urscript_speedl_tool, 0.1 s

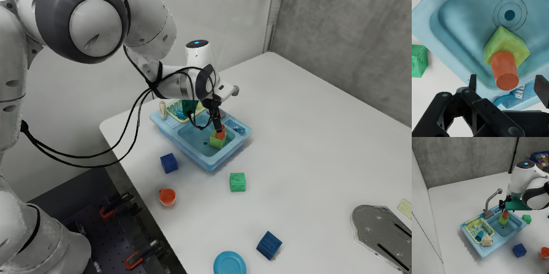R 46 663 659, 21 98 1, -12 2 99, 72. Camera 828, 0 75 67, 100 0 0

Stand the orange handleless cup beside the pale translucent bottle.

speedl(in_tool([0.000, 0.001, 0.035, 0.00, 0.00, 0.00]), a=5)
rq_move(43)
